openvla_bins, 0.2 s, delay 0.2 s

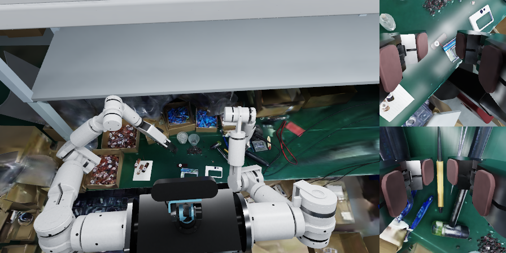R 274 180 1349, 1 52 86, -71 61 -36, 31. L -99 122 1214, 45 48 75, 70 33 -63, 53. Camera 1277, -2 -52 -86

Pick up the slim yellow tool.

128 129 130 128 128 128 74 128 128 128 128 128 128 130
